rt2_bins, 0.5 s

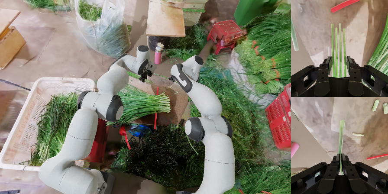R 818 -52 81, 16 44 -88, -96 28 -4, 4. L 767 150 83, 4 0 -100, -96 27 -4, 32. Camera 12 -28 1130, 49 11 -86, 21 -98 -1

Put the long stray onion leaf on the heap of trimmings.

0 137 129 122 131 119 129 254 137 128 126 129 122 128 161
